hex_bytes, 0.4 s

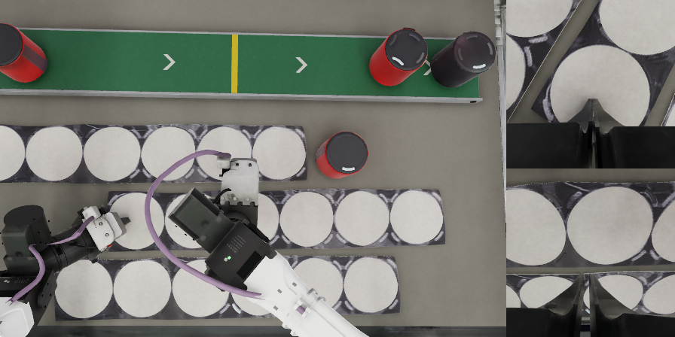R -5 799 -34, 3 96 28, 100 -2 -4, 7. L -220 857 -19, 71 56 42, 51 0 -86, 0. Camera 878, 3 99 10, 100 -3 0

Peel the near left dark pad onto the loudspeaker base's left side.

6EB6F58B76F2809B82EEA800800800800800800FFF
